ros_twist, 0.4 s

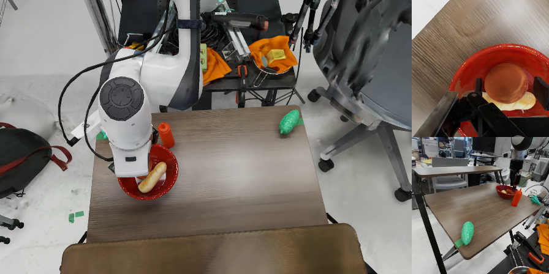R 611 -159 76, -9 -13 -99, -78 63 -1, 63. Camera 915 12 816, -45 1 -89, 1 100 1

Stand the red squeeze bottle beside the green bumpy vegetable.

twist: {linear: {x: -0.076, y: 0.061, z: 0.102}, angular: {x: 0.10, y: -0.18, z: -1.36}}
gripper: {position: 0.064}
